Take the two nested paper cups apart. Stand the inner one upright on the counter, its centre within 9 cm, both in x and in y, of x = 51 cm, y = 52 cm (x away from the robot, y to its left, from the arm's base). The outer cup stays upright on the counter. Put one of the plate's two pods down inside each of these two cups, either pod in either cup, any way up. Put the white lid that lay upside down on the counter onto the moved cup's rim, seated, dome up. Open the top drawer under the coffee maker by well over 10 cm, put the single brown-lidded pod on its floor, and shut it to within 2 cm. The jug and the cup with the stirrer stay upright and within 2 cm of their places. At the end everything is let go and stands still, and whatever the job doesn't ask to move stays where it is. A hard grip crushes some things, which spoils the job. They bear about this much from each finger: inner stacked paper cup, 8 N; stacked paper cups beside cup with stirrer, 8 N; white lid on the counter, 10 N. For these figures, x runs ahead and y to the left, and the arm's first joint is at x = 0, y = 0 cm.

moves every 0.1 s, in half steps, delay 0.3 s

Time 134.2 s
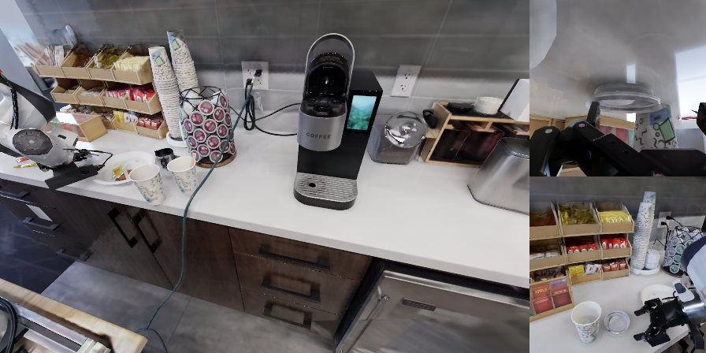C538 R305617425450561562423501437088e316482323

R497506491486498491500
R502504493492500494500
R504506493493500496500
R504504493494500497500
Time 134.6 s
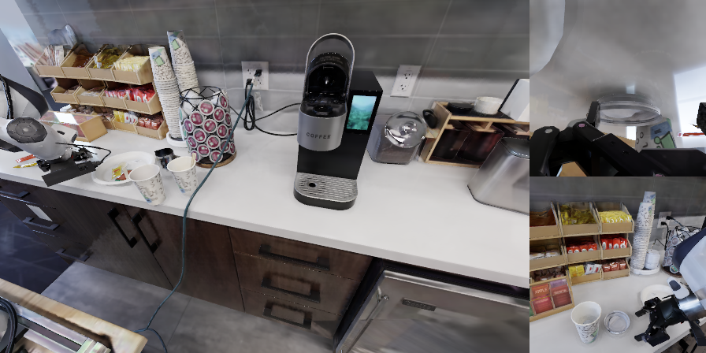C538 R305618424455570556423501437088e316482322

R502504493
R500502494
hold
hold
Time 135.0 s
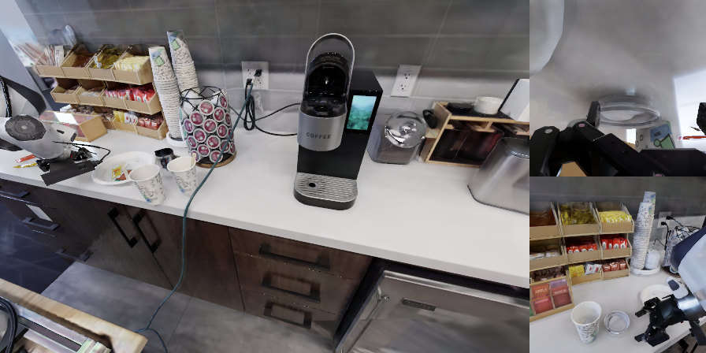C538 R306619424456571555423501437088e316482322

hold
hold
hold
hold
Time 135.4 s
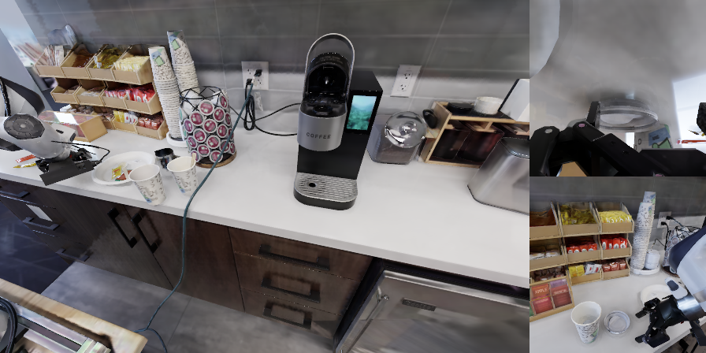C538 R305619423456572553423501436088e315482322

hold
hold
hold
hold
R498500513
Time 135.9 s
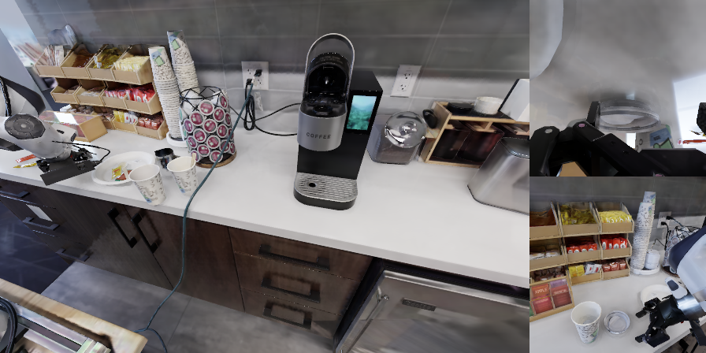C538 R306619423457572554423500437088e316482322

R496504528503500503500
R497510541
R497516544504500504500
R497522538
R495526532
R491528528
R489526527
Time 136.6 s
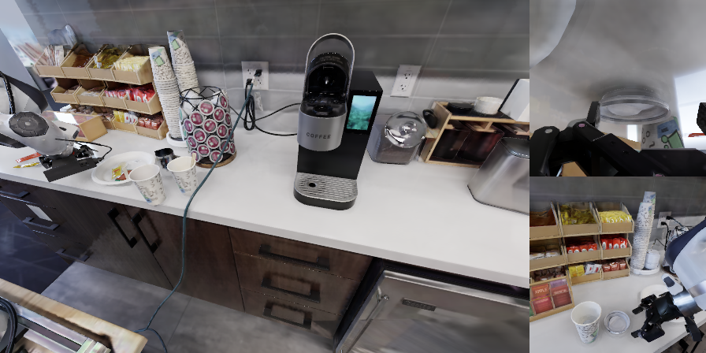C538 R305618428456571555422500437088e316483324

R489524521
R489522521
R488522519
R487520521
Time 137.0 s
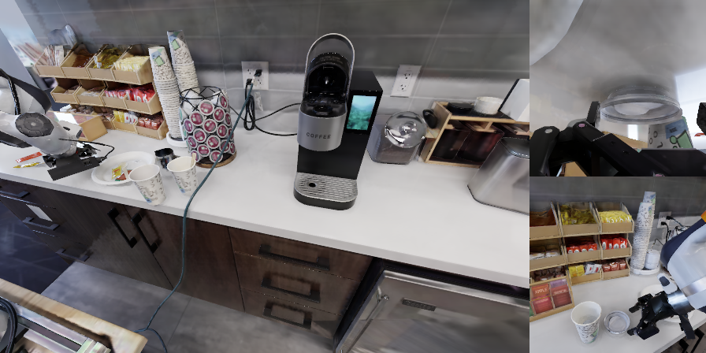C538 R305619431455570556422500437088e316485326

R491520517
R494520511
R498520507
R498520504
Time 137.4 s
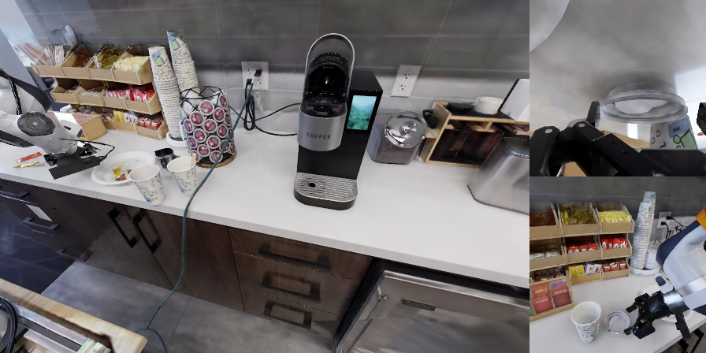C538 R303619434455570556422500437088e315487327

R498520504
R498520504
R498518504
R497512503
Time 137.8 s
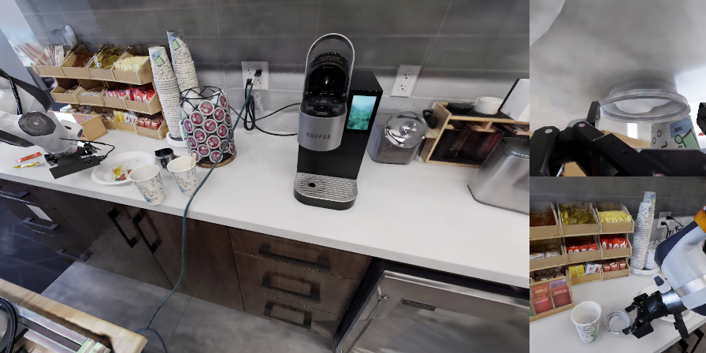C538 R303620434455570556422500437088e314488327

R499506501
hold
R500496500
R501494501
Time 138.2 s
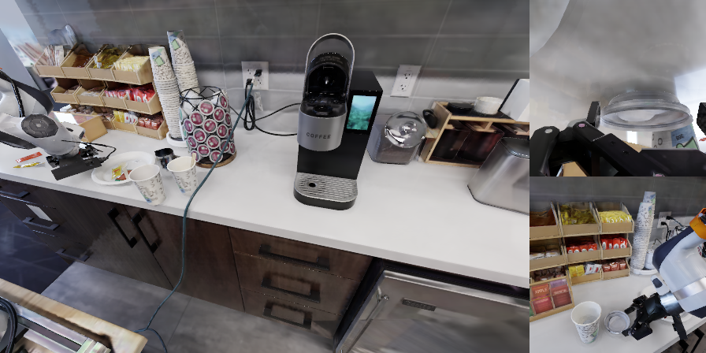C538 R303622435455570555423500437088e313489328

R501494501
R503494500
R501496499
R500496497
R499496496
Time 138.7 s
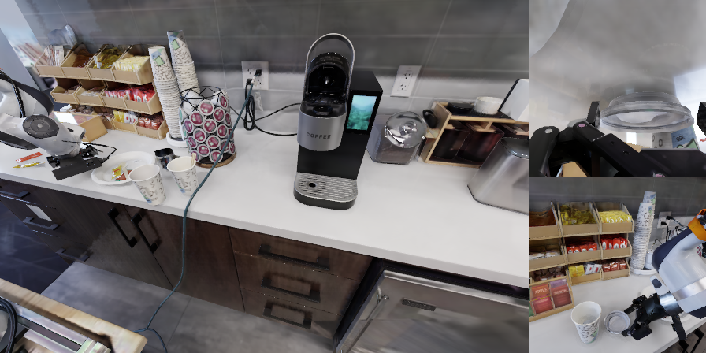C538 R303622435455570555423500437088e313490328

R499498496
R496496498
R493496501
R490496504
R487496507
R487498507
R488500505
R490502507
R490502507
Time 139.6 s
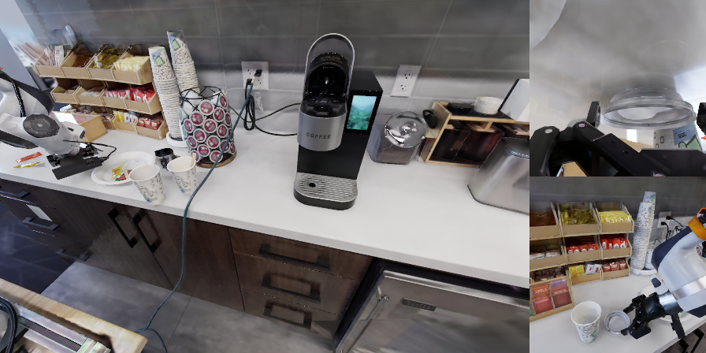C538 R302621436455570555423500437088e313490328

R490504507
R491506505
R491508505
R491508505
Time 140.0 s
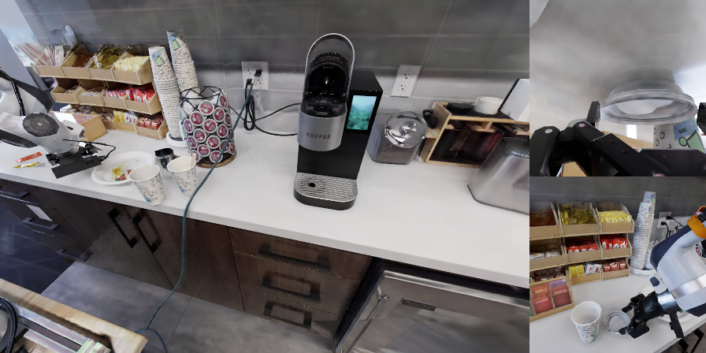C538 R301620437454569556423499437088e313490328

R491510505
R491510508
R494512505
R496514504
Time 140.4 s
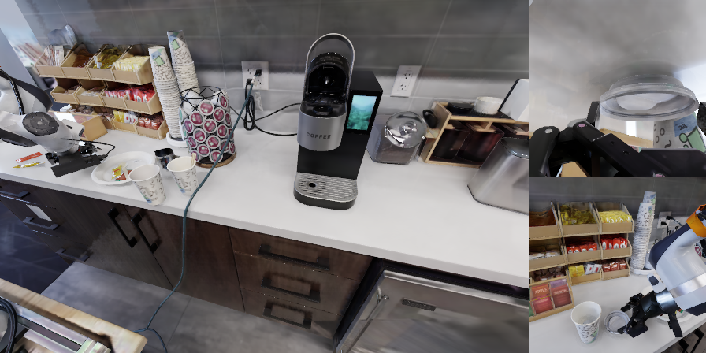C538 R300620438453569556423499437088e313490328

R497514503
R499514501
R499514501
R499514501
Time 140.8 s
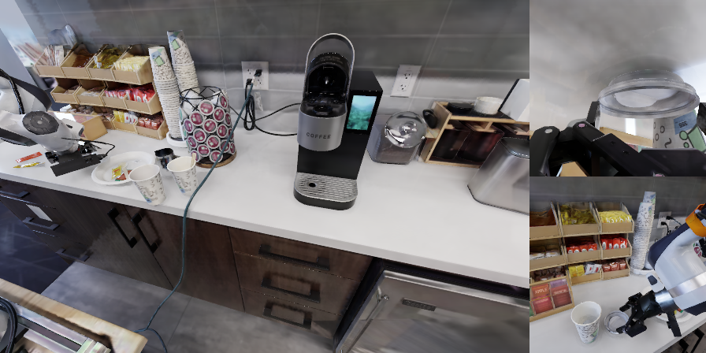C538 R299619438453569556423499436088e313490328

R499512501
R500510500
R501510499
R503510497
R503508497
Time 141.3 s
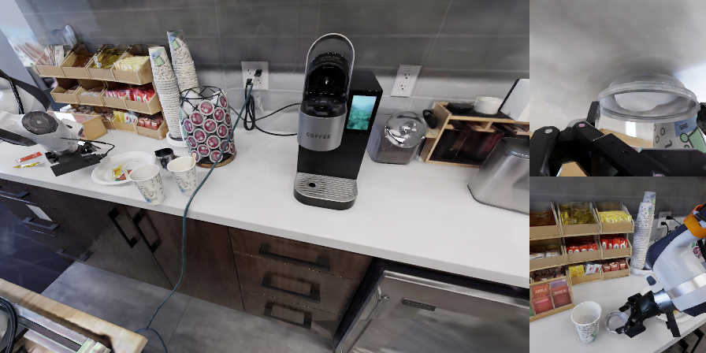C538 R299620439454569555423500436088e312491329

R502508496
R502508496
R502508496
R502508496
R502508496
R502508496
R502502496
R502496496
R504496496
R504494496
R504494496
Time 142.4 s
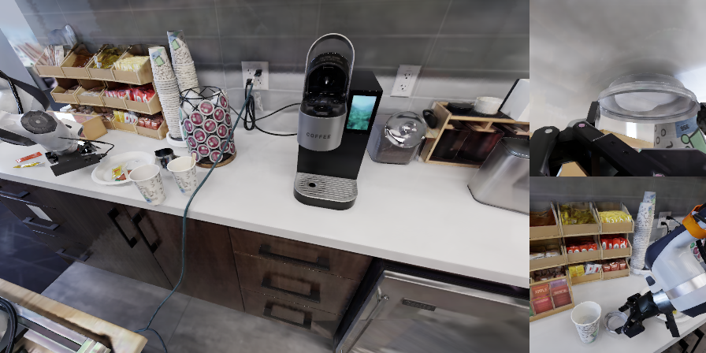C538 R299620439455570555423500437088e312491329

R504496496
R504494496
R504494496
R504496496
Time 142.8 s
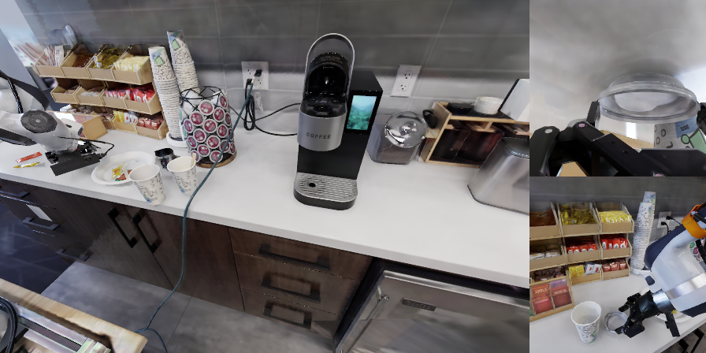C538 R299620439455570555423500436088e312491329

R504494496
R504494496
R504496496
R503496494
R502496496
R502496496
R502496496
R500496497
R497496497
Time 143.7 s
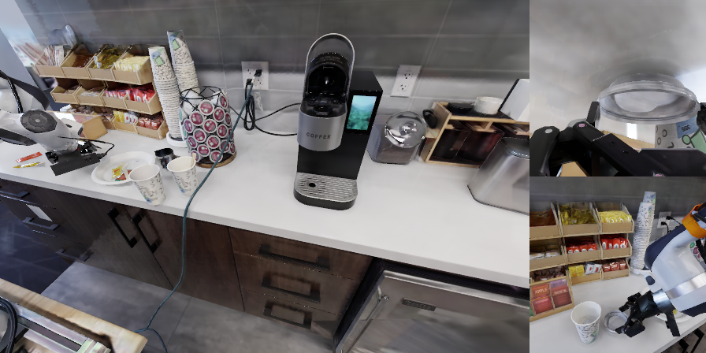C538 R299620439455570555423500437088e312491329

R496496498
R496496501
R496496501
R496496501
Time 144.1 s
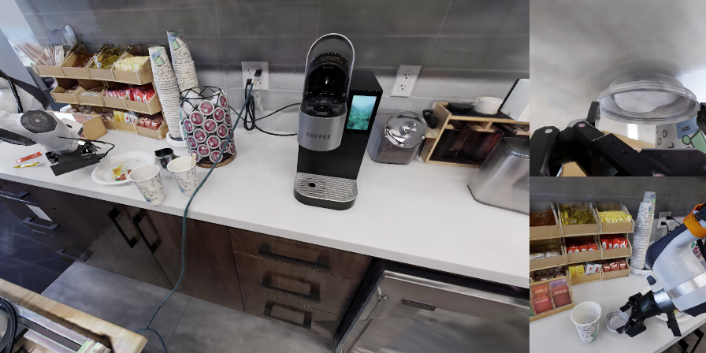C538 R300620438455571555422500437088e312491328

R496498501
R496502501
R496504501
R496508501
R496510501
R496512501
R496514501
R496516501
R496516501
R496516501
R496516501
R496516501
R497516503
R497516503
R500516503
R500516503
R500516503
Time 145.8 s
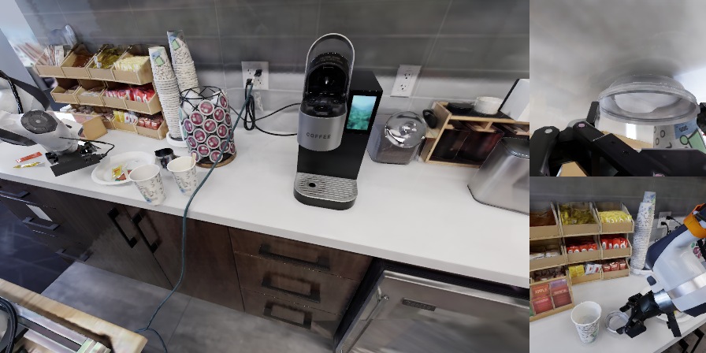C538 R300620438455570555423500436088e312491328

R501508507
R501494513
R499484517
R498482515
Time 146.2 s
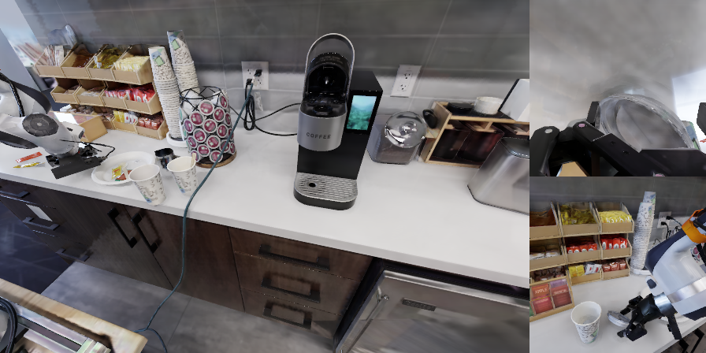C538 R300624437455571554423499436088e311492329

R501486513
R504490507
R506494503
R503496500
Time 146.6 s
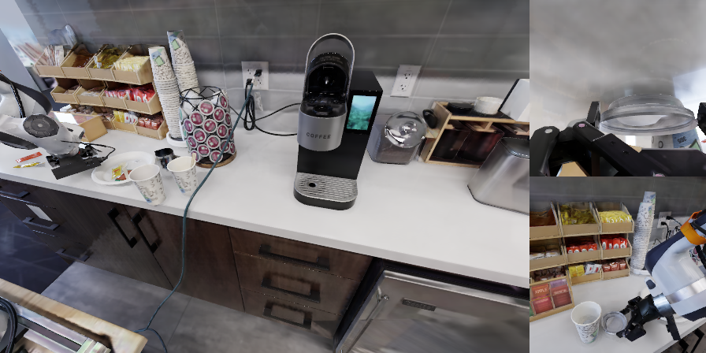C538 R299623438454570554423499436088e311493329

hold
hold
hold
hold
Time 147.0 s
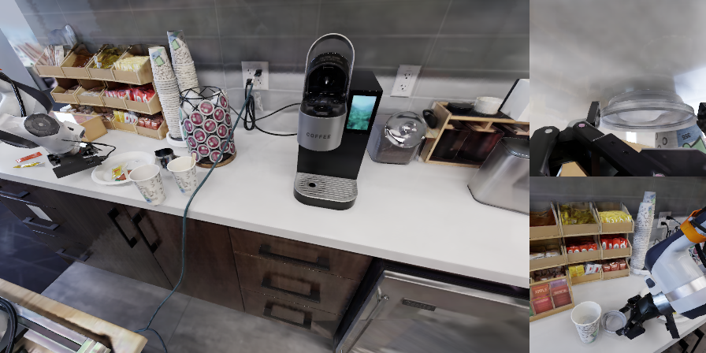C538 R300623439455570555423500436088e311492329

hold
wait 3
R499502496
R499502496
R497502497
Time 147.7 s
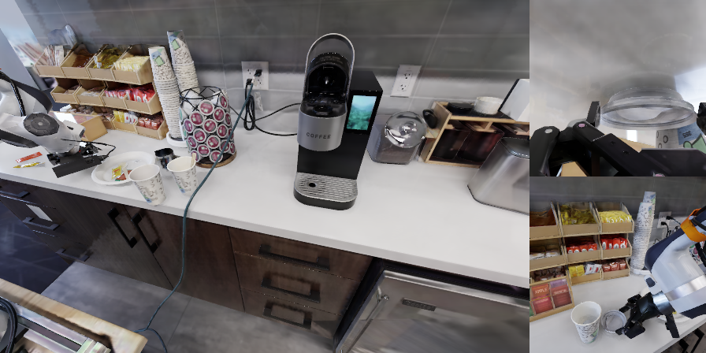C538 R299622439455570555423500437088e311492329

R496500498
R496500501
R496500504
R496498507
R494498508
R493498510
R491500511
R492500512
R492502512
R494502511
R497504508
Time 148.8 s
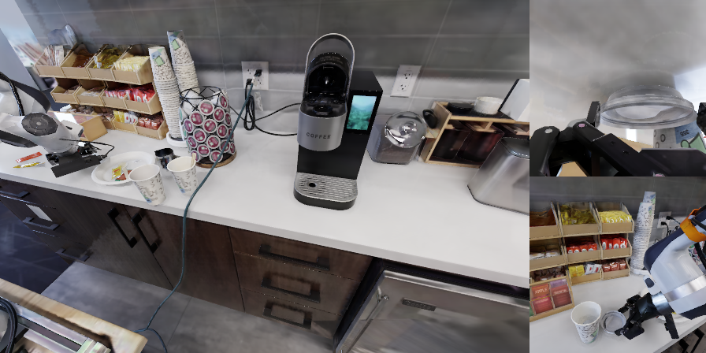C538 R298622439455570555423500436088e311492329

R500506508
R500506508
R500506508
R498506507
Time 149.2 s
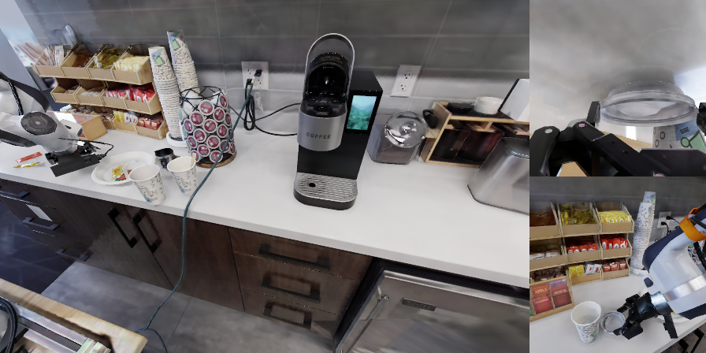C538 R298621440455570556423501436088e311492329

R500508506
R501508504
R503510503
R503510500
R503508500
R503508497
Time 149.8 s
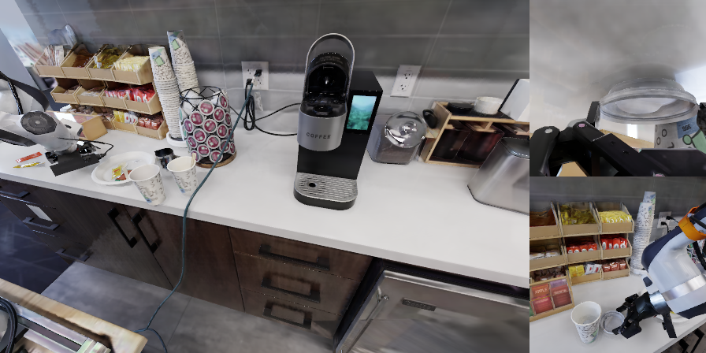C538 R297621441455569556422500437088e311492329

R503508497
R503506497
R503506497
R503506497
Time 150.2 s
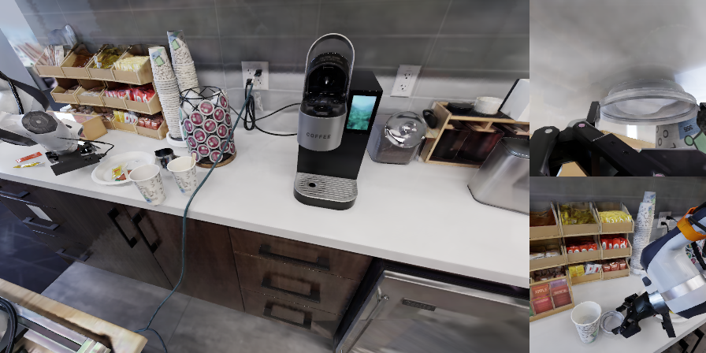C538 R297621441455570555423500437088e311493330

R503506497
R503508497
R503510497
R503510497
R503512497
R503512497
R503512497
R503512497
R503512497
R503512497
R503512497
R503512497
R503512497
R503512497
R503512497
R503512497
R503512497
R503512497
R503512497
R503512497
R503514497
R503514497
R503514497
R503514497
R503514497
R503514497
R503514497
R503514497
R503514497
R503514497
R503514497
R503514497
R503514497
R503514497
R503502497
R503490497
R504476496
R506462492
R506464492
R502464490
R497464491
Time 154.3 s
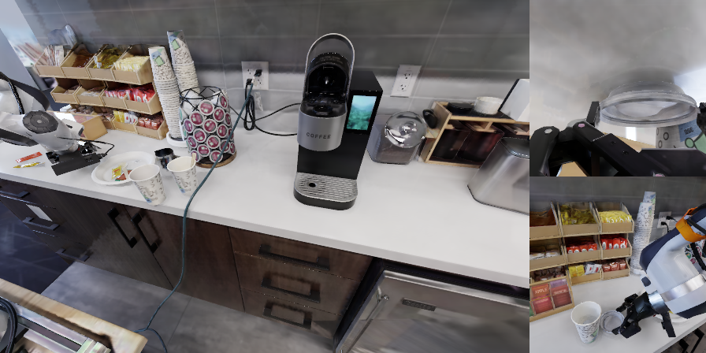C538 R298622441455571555423500436088e311493330

R495464491
R495464491
R495464491504500504500
R495466491504500504500
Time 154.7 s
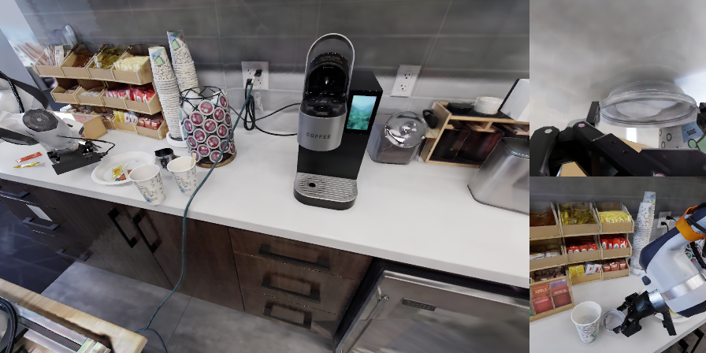C538 R299621441456571554423501436088e311492329

R495472491
R496482493
R497492494
hold
R500504503
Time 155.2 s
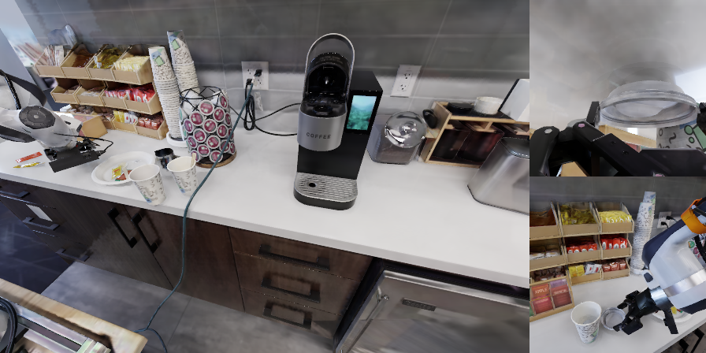C538 R298617440455570555422500437088e312490328

R500506506
R498504507
R498504507
R500504506
